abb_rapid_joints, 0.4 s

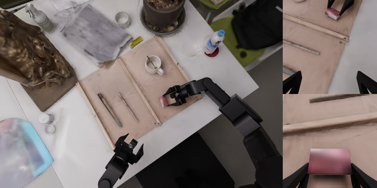R joints -25 28 21 -71 -28 67 30, 441 -149 33, 22 78 -59, 96 -26 1, 58. L joints 36 -51 -51 113 60 -21 -48, 370 112 165, 25 -68 -68, -94 -33 -2, 79. Camera 393 55 1065, 15 -11 -98, -58 -81 0
T_ROB_R: MoveAbsJ [-24.9,27.9,20.5,-71.0,-27.5,67.3,30.1], vmax, fine, tool0;
T_ROB_R: g_MoveTo 57.7;
T_ROB_L: MoveAbsJ [36.3,-51.1,-50.9,112.5,60.3,-21.2,-48.2], vmax, fine, tool0;
T_ROB_L: g_MoveTo 79.0;

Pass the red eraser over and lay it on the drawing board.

T_ROB_R: MoveAbsJ [-24.5,27.6,20.4,-69.4,-24.3,67.6,26.9], vmax, fine, tool0;
T_ROB_R: g_MoveTo 16.5;
T_ROB_L: MoveAbsJ [36.1,-51.1,-50.9,112.7,60.4,-21.1,-48.2], vmax, fine, tool0;
T_ROB_L: g_MoveTo 80.0;
